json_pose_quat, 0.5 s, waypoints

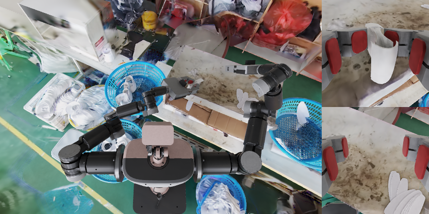R 544 -464 197, 67 0 -75, 0 -100 0, 106. L 549 -243 29, 49 -73 -47, -83 -55 -1, 16. Camera -165 -9 1028, 47 0 -88, 0 -100 0
{"right": {"position": [0.544, -0.464, 0.197], "rotation": [0.001, 0.934, -0.002, 0.356], "gripper": 0.106}, "left": {"position": [0.549, -0.243, 0.029], "rotation": [0.240, 0.755, -0.407, 0.455], "gripper": 0.016}}

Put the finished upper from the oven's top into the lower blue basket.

{"right": {"position": [0.544, -0.464, 0.195], "rotation": [0.001, 0.935, -0.002, 0.354]}, "left": {"position": [0.545, -0.236, 0.055], "rotation": [0.242, 0.754, -0.405, 0.457], "gripper": 0.013}}
